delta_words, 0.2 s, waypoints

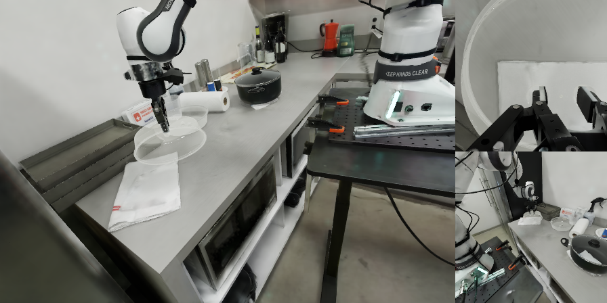R -271 306 682, -2 100 -4, 22 -3 -97, 39. Camera 472, -10 54 84, 98 18 0

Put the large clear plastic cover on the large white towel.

R left 54 down 21 near 53 tipaway 2 tipright 1 close 37
